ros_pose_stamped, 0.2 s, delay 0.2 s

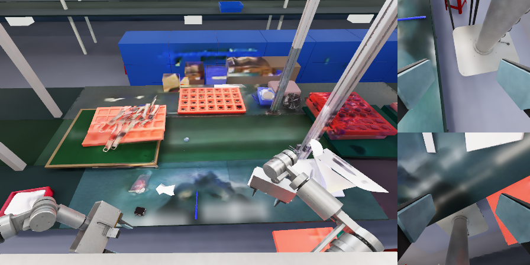R 420 -279 114, 1 0 -100, -49 -87 0, 82. L 259 272 121, -10 -57 -82, -98 18 0, 82. Base. Camera 73 2 876, 69 0 -73, -1 -100 0
right_pose: {position: {x: 0.4196, y: -0.2785, z: 0.1143}, orientation: {x: 0.968, y: -0.253, z: 0.005, w: 0.001}}
right_gripper: {position: 0.0820}
left_pose: {position: {x: 0.2593, y: 0.2717, z: 0.1214}, orientation: {x: 0.612, y: -0.731, z: 0.194, w: 0.231}}
left_gripper: {position: 0.0820}
base: {forward: 0.0000, left: 0.0000, turn_left: 0.000}

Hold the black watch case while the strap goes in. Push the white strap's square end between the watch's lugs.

right_pose: {position: {x: 0.4197, y: -0.2785, z: 0.1143}, orientation: {x: 0.968, y: -0.252, z: 0.005, w: 0.000}}
left_pose: {position: {x: 0.2592, y: 0.2718, z: 0.1213}, orientation: {x: 0.612, y: -0.731, z: 0.194, w: 0.231}}
base: {forward: 0.0197, left: 0.0000, turn_left: 0.000}
